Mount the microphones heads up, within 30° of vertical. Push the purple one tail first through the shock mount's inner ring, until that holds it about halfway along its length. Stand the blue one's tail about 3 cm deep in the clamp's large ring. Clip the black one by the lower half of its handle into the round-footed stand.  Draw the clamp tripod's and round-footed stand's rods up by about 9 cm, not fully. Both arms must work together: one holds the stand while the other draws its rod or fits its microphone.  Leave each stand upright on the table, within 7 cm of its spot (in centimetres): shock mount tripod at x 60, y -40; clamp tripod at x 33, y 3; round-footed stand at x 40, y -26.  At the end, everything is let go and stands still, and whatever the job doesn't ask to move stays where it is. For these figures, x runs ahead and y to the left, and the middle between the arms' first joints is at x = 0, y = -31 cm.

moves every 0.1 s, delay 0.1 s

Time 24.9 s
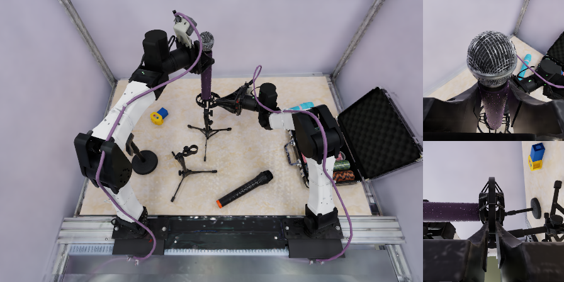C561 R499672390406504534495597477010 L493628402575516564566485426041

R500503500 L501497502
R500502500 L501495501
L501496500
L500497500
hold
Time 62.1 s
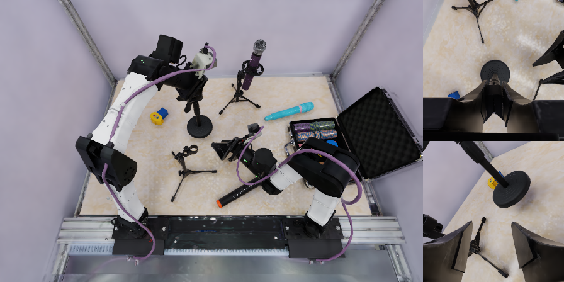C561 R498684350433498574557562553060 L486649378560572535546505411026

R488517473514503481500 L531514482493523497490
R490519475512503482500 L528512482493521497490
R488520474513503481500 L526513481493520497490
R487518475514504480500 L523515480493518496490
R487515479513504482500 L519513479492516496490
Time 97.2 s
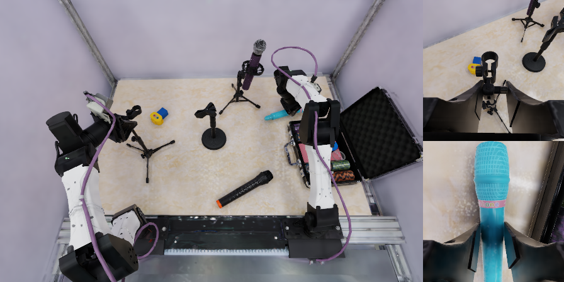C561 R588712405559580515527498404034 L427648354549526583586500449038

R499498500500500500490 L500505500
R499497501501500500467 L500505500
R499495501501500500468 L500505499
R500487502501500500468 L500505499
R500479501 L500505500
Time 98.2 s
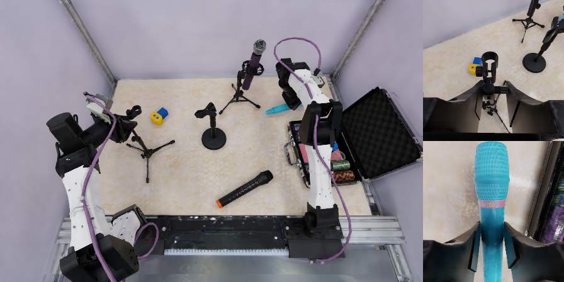C561 R588703407558579517527500404033 L427648354549525584586500449038

R478452499505493499490 L500504499
R472444501508491500490 L500503499
R470441501510490500490 L500503499
R470439501511490499490 L501503499
R478450502509492499490 L501502499
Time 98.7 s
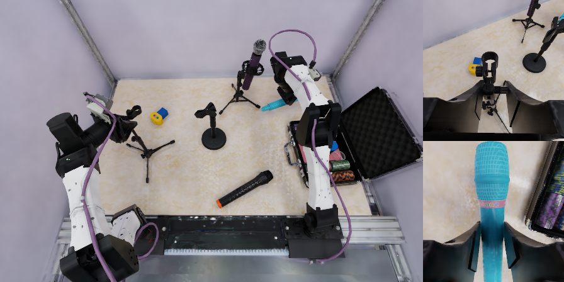C561 R578691407556579526536505407033 L427648354549525583586500449038

R477453502510492499490 L501502499
R477455501510492499490 L501502499
R473451500511491498490 L500502499
R477455501510492499490 L500502499
R475453502512491498490 L500502499
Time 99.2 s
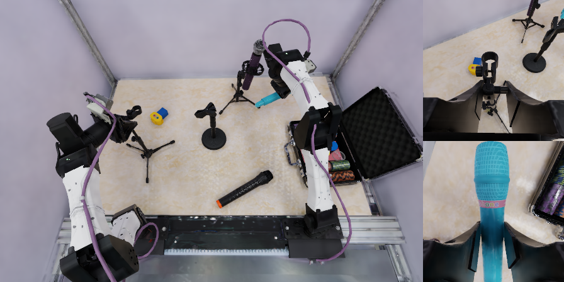C561 R569681407552577536545511411033 L428648354549525583586500449038

R475451503513491498490 L501502499
R472447503515490498490
R477453504514493498490 L500502499
R476452505515493499490 L499502499
R476452505515492499490 L499502499
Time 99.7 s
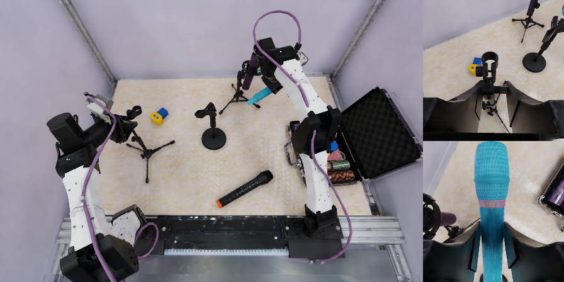C561 R558671407547574548555518418033 L428648354549525583586501449038

R472448505517491499490 L500502499
R477450505516493499490 L501502499
R474447504518492499490 L501502499
R473447504518492499490 L500502499
R469446504519491499490 L500502500
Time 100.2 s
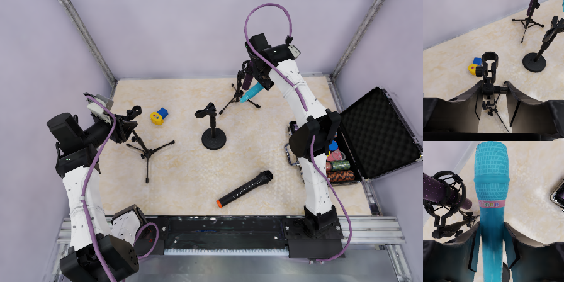C561 R548662407540570559564525427033 L428648354549525583586501449038

R476453503516493499490 L500502499
R474454503516493500490 L500502499
R474453503517493500490
R469446503519492501490 L500502499
R474448503518493502490 L501502499
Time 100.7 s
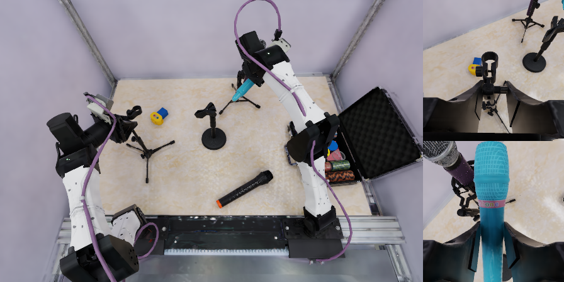C561 R537654407533563570572531438033 L428648354549525583586501449038

R472446501519493502490 L501502499
R472444502520493503490 L501502499
R467442501521491503490 L500502499
R473449500518493503490 L500502500
R472451499518493503490 L500502499
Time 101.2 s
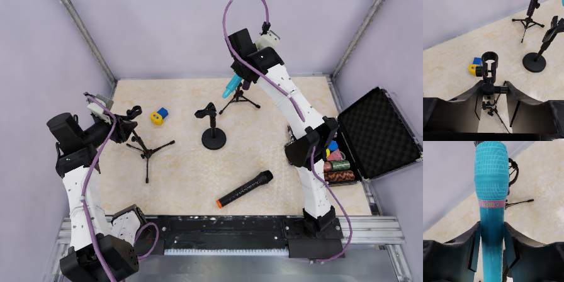C561 R524644406523554581579539452033 L428648354549525583586501449038

R471453499517493502490 L500502499
R466451499519491502490
R472455498516493503490 L500502499
R470452497518492504490 L501502499
R471450497518492504490 L501502499
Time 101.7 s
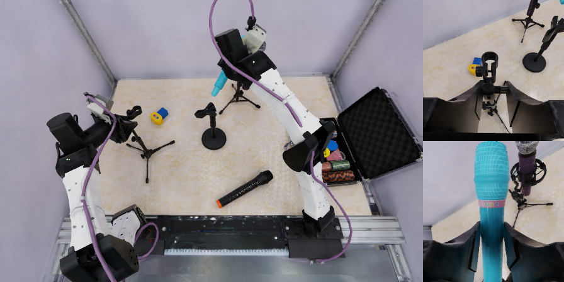C561 R512637405512544589584543467033 L428648354549525583586501449038

R465445496520491505490 L501502499
R471450495517493505490 L500502499
R469449494518492506490 L500502500
R468447494519491506490 L500502500
R463445494520490507490 L500502499
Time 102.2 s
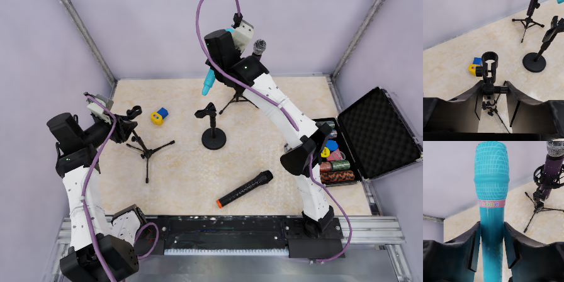C561 R501629404502534594587546482033 L428648354549525583586501449038

R470452493517491506490
R467454491517490506490
R465453491518489507490
R460452490519488507490 L501502499
R454454487520486507490 L501502499
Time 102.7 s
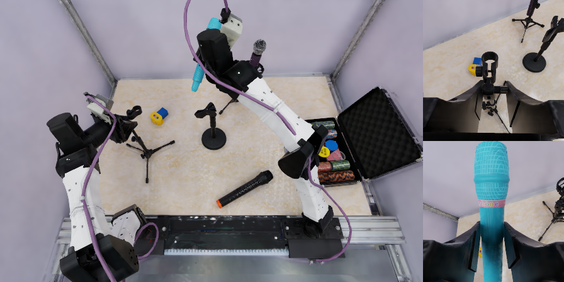C561 R490620402492520598587549498033 L428648354549525583586501449038

R451456485520485506490 L501502499
R454461487519485506490 L500502499
R453466487520485505490 L500502500
R450470487520484505490 L500502500
R453475487519485504490 L500502499
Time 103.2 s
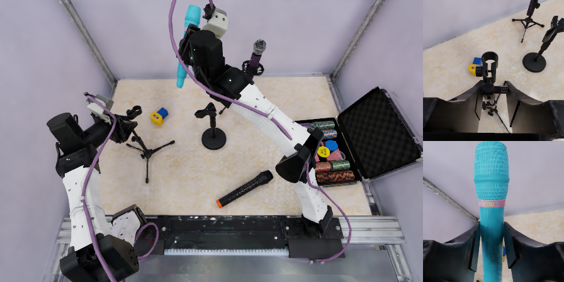C561 R476608396476502597584550520033 L428648354549525583586501449038

R450477484519484504490
R450476481520484504490
R456477482519486504490 L501502499
R455476478520485505490 L501502499
R455474475522483506490 L500502499
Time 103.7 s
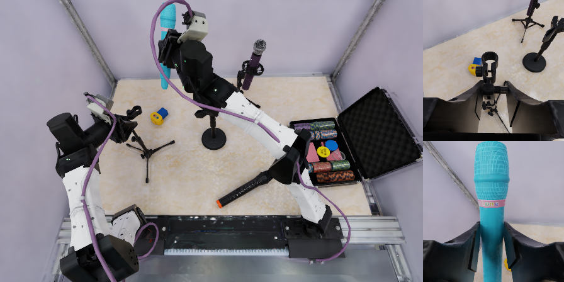C561 R461605392462487591580545540033 L428648354549525583586501449038

R464472477520485507490 L500502500
R462473473522484507490 L500502500
R460477469523483507490 L501502499
R467481473520486506490
R463488469521484505490
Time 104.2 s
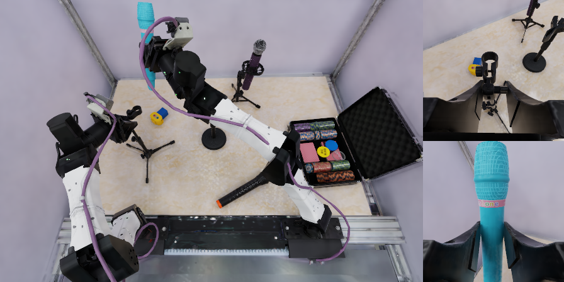C561 R448600386449470580571538559033 L428648354549525583586501449038

R463492467522484505490 L500502499
R470492471519486505490 L500502500
R472499471519487505490 L500502500
R476502472517488505490 L500502499
R479502473517489505490
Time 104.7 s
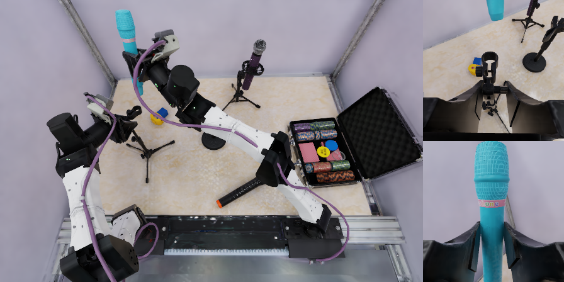C561 R438601379439457567561528574033 L428648354549525583586501449038

R484498477514491505490
R487500479512492505490 L500502500
R491501481510493505490 L500502500
R492502483509494505490 L500502499
R492504484508495504490
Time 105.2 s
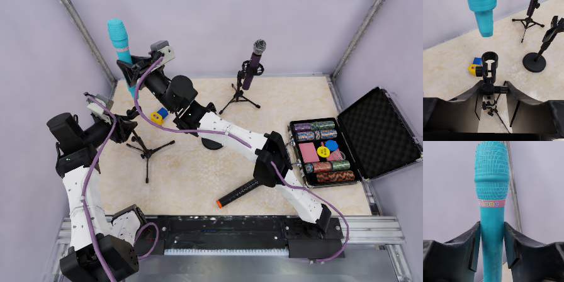C561 R434604375435450558555522581033 L428648354549525583586501449038

R493501484508495504490
R494503485507495504490 L500502499
R495505486506496503490 L501502499
R495506488505496503490 L501502499
R496502488504497503490 L501502499
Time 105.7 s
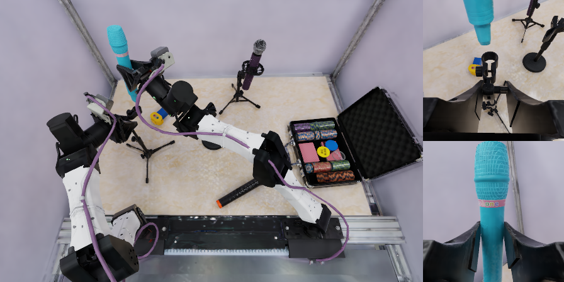C561 R432607374434448555553520582033 L428648354549525583586501449038

R497497488505497504490 L500502500
R498495488505497504490 L500502500
R497496488505497504490 L500502499
R497497488504497503490
R497497488504497503490
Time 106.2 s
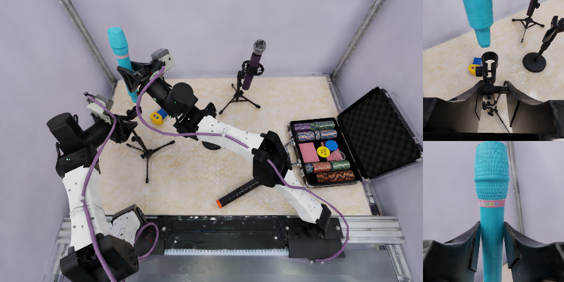C561 R432608374435447554553520583033 L428648354549525583586501449038

R497498490503497502490 L500502499
R498496492503498502490 L500502500
R500495496502499502490 L500502500
R501497500 L500502499
hold
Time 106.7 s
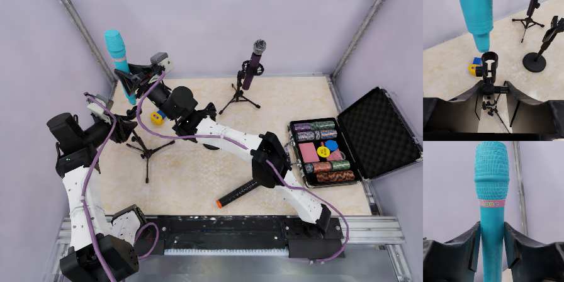C561 R431607370434444551550518585033 L428648354549525583586501449038

R500502502
R500502502 L501502499
R500502502 L501502499
R500502502 L501502499
R500502502 L500502499
R500502502 L500502500
R500501502 L500502500
L500502499
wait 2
L501502499
R501500501 L501502499
R502500500 L501502499
R503501499 L500502500
R504502498 L500502500
R505502497 L500502499
R508496495
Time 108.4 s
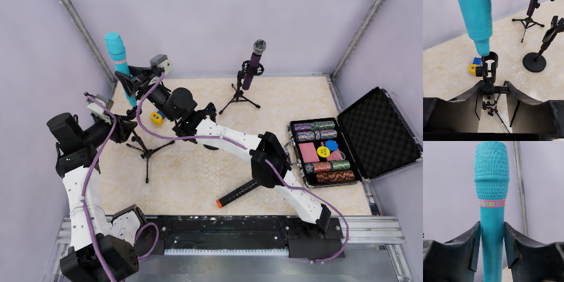C561 R431610371433446551550518585033 L428648354549525583586501449038

R511488494502500503490
R510488494 L500502500
R508488495 L500502500
R507488496 L500502499
R507488496
